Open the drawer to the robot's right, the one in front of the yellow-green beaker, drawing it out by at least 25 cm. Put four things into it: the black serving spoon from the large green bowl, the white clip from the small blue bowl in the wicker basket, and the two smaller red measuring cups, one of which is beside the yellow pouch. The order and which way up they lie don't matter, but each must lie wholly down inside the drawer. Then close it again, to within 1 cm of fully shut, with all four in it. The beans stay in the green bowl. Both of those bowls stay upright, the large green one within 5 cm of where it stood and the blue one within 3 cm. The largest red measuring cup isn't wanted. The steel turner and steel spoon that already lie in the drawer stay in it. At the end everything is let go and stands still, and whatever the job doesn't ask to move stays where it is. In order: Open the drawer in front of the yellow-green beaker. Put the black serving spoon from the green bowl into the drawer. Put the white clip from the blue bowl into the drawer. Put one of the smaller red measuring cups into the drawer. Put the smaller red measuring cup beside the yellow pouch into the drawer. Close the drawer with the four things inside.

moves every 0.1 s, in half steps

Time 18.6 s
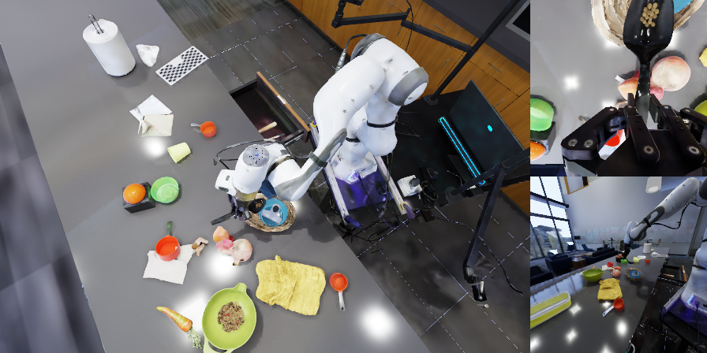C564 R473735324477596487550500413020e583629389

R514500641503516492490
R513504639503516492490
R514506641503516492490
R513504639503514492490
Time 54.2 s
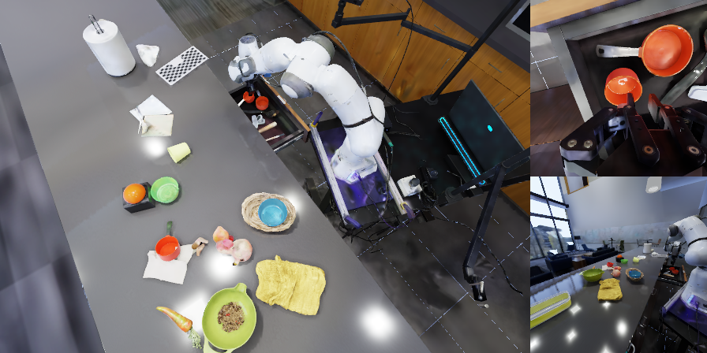C564 R479787514499600501528502404021e536662428

R568424499474546493478
R608464507472548494481
R619482503471548498490
R634496497471550503500
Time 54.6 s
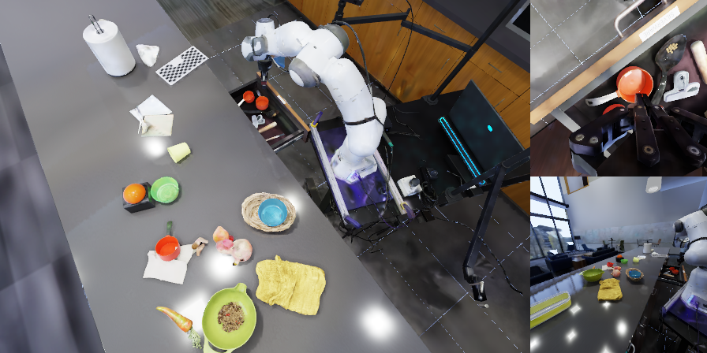C564 R502779515498598480491480402000e545655432

R635498499474548504500
R632500498475548508500
R626502498474550510500
R607528499474550515500
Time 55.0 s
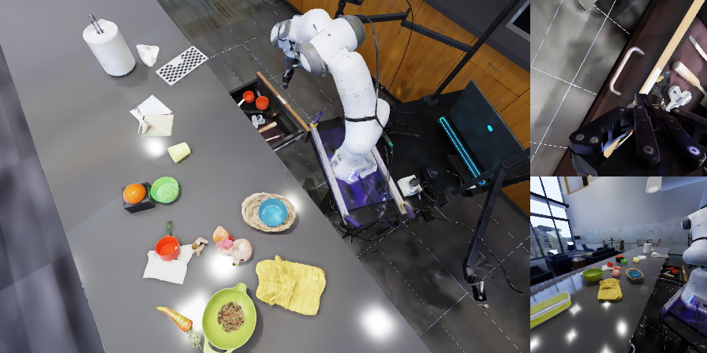C564 R530779515481592464457460419000e555652440

R586550501474550517500
R545592500479548517500
R515614500481546518500
R493606498485540517500
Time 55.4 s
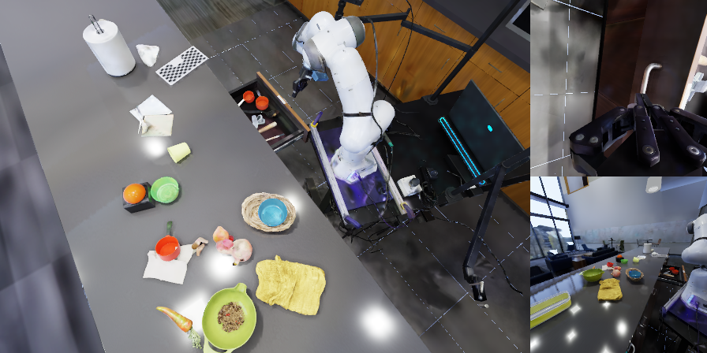C564 R540798514456581461439441447000e559660453

R487586501489534515500
R474548493495520510500
R468534485500508504500
R458514476
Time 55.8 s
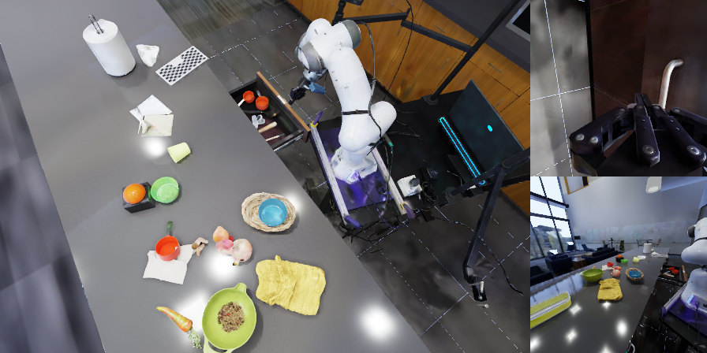C564 R534809512446576464437435457000e558667458

R457504472
R448498465
R436496456
R413496442
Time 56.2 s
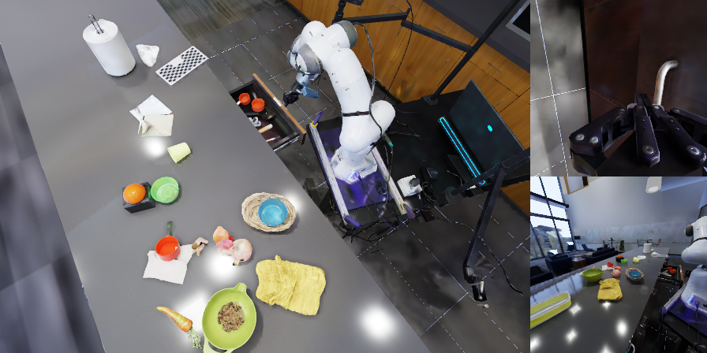C564 R523809504446577465436436457000e554665454

R404496436
R404496436
R408496439
R411496442
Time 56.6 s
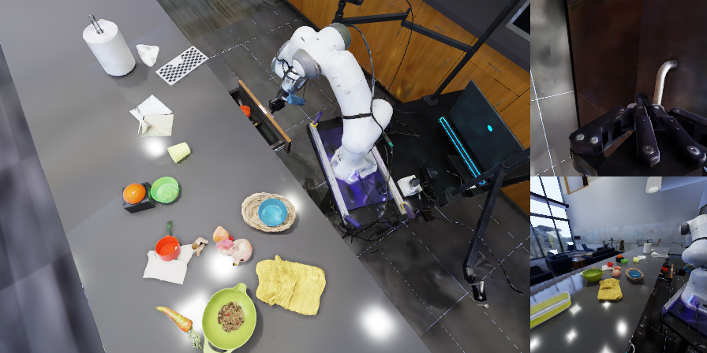C564 R503809491447577464436436457000e548663446

R411496442
R411496442
R411496442
R428496453
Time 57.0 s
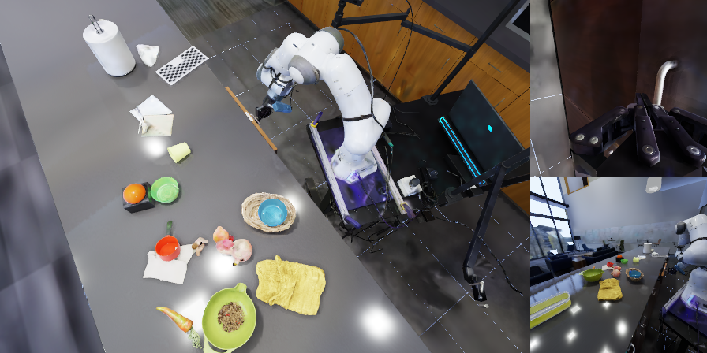C564 R485809479447577464436436457000e543662439

R442496462
R463498478
R474502482
R480502486
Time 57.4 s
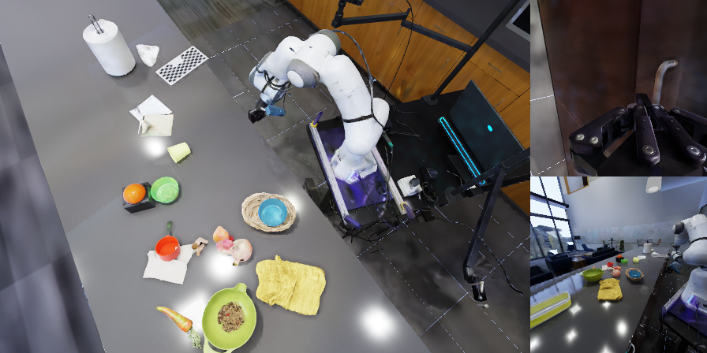C564 R477809474446577464436436457000e541662436

R483502489
R487500494
R495500498
hold
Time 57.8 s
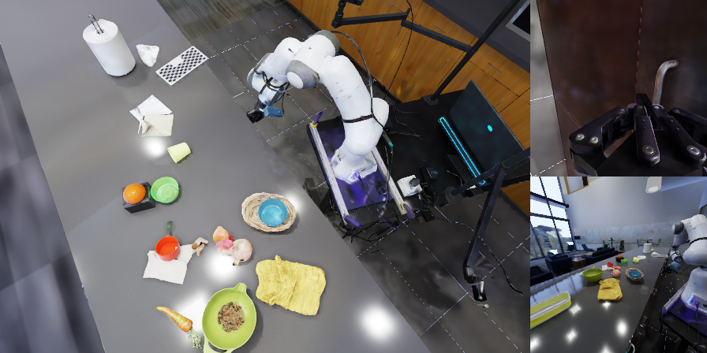C564 R475809473447577465436436457000e540662435

hold
hold
hold
hold
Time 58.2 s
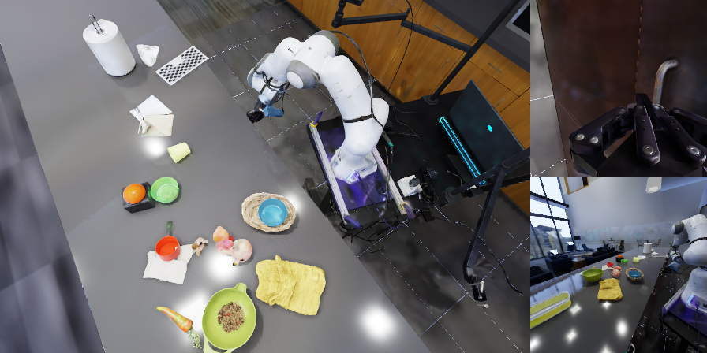C564 R475809473446577465436436457000e541662435

R518486512
R535474525
R571452545498500501540
R592440554497500499540
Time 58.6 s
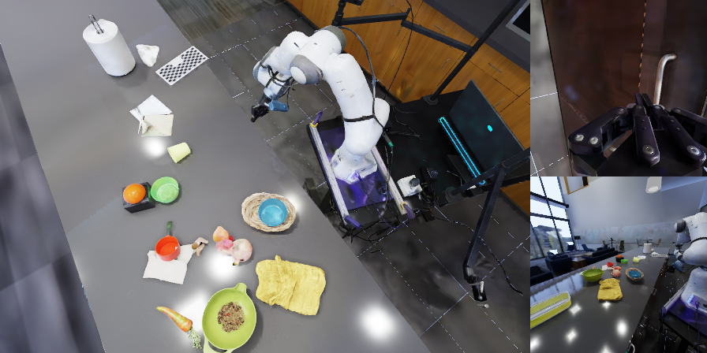C564 R484802480446576465436435458006e545658436

R574452540499498498540
R542472520499498498540
R513500499501498497540
R508504499501500497540
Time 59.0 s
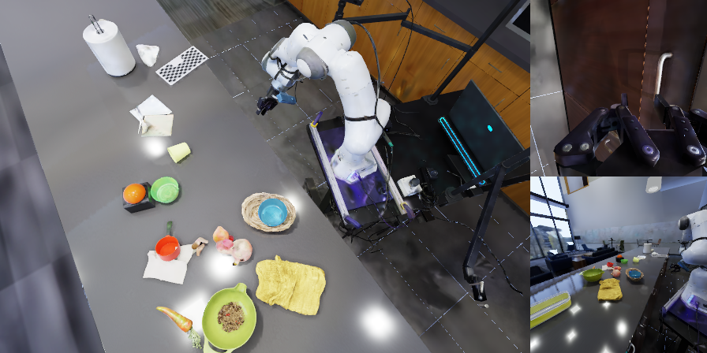C564 R492797484446576464436435458041e550654437

R504502500502500499540
R503500501500500500538
R504502500500500500530
R504502500499500498521
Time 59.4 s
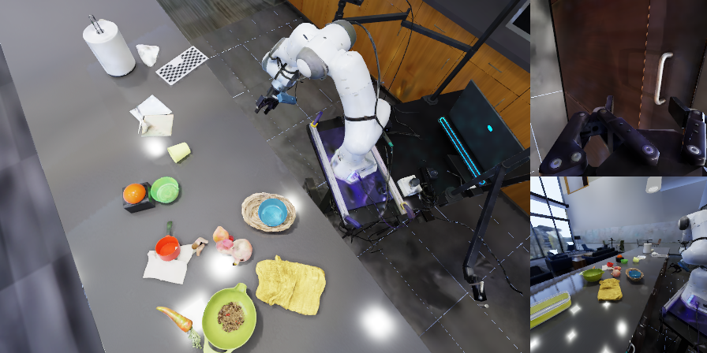C564 R492797484446576465436435458076e550654437

R504502499499500498512
hold
hold
hold
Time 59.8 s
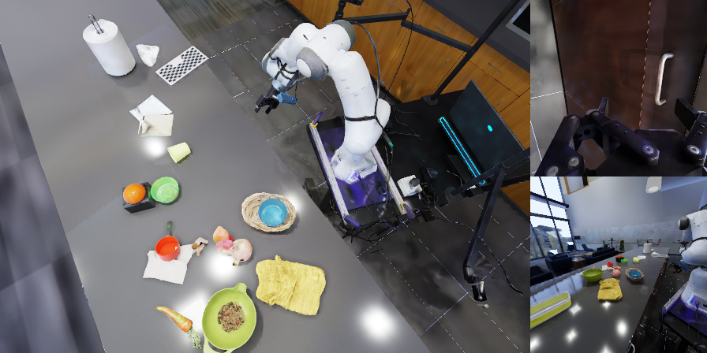C564 R492797484446577464436436458084e550654437

hold
hold
hold
hold
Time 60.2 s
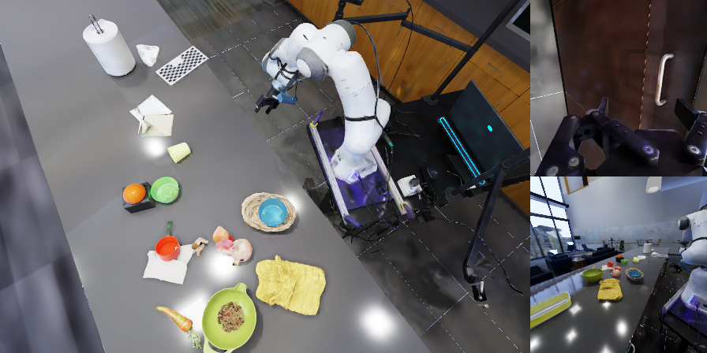C564 R492797484447577464436436458084e550654437

hold
hold
hold
hold
